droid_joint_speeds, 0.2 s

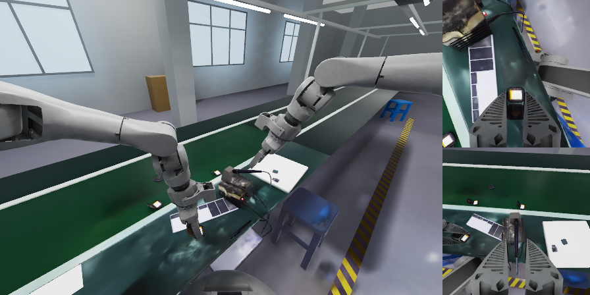R joints 36 -53 -104 -101 99 -61 0, 445 -117 238, 30 32 -90, 72 -69 0, 49. L joints -28 47 117 -120 -84 61 0, 259 117 60, 4 -13 -99, -95 -30 0, 46. Base. Camera -116 30 634, 87 0 -50, 0 -100 0

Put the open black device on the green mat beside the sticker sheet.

[0.04, 0.05, -0.19, 0.02, 0.02, 0.11, 0.01, 0.59, 0.06, -0.01, 0.03, 0.03, 0.04, -0.05, 0.01, 0.65, 0.000, 0.000, 0.00]
